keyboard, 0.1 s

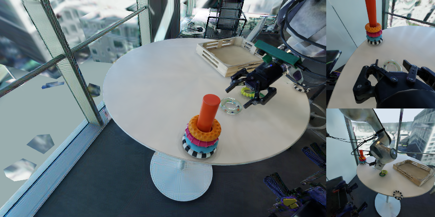R 255 380 419, -74 58 -33, -41 0 91, 88. Camera 438, 0 71 70, 100 0 0

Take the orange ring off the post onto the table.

> a10 r4 s10 q2
